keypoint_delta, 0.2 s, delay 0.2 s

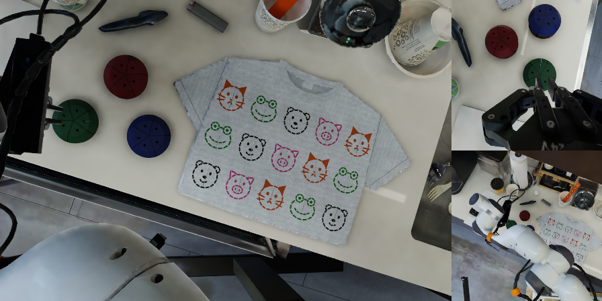R -163 741 63, 39 92 -3, -12 1 -99, 17. Camera 1010, 15 99 1, 99 -15 0

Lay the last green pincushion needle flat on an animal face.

R492511497502499495505498504
